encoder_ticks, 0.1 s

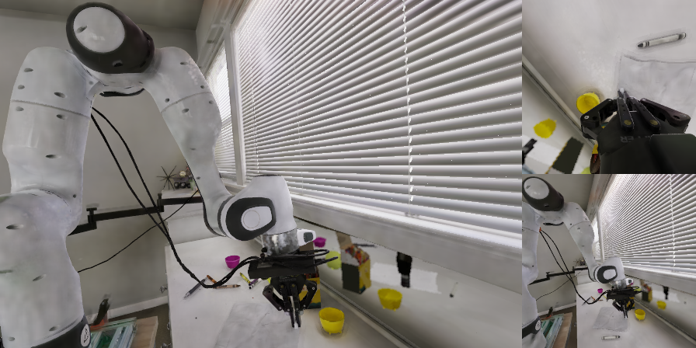R joints 7 14 -5 -146 -14 165 -47, 478 17 38, 11 -7 -99, -89 43 -13, 9. Camera 280 -531 420, 25 97 -6, 96 -25 -8
2127,2202,1992,390,1886,3930,1508,9

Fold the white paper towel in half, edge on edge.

2232,2013,1885,263,1450,3946,1927,0
